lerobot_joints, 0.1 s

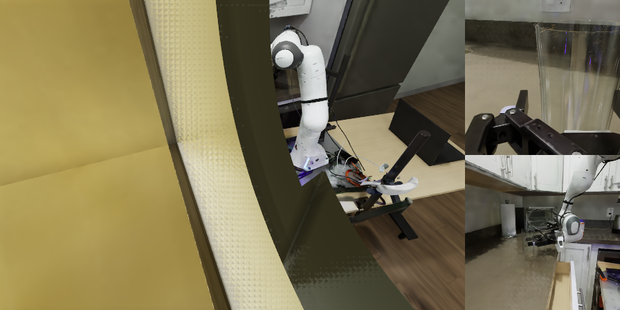R joints -28 19 2 -146 116 101 15, 542 -21 274, 81 58 -9, 58 -81 -2, 88. Camera 581 812 1088, -15 -69 -71, -98 21 0
{"j1.pos": -28.0, "j2.pos": 19.3, "j3.pos": 1.9, "j4.pos": -146.5, "j5.pos": 116.3, "j6.pos": 101.2, "j7.pos": 14.7, "grip.pos": 100}

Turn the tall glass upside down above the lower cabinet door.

{"j1.pos": -27.9, "j2.pos": 19.9, "j3.pos": 1.9, "j4.pos": -145.8, "j5.pos": 116.6, "j6.pos": 101.4, "j7.pos": 13.8, "grip.pos": 95}
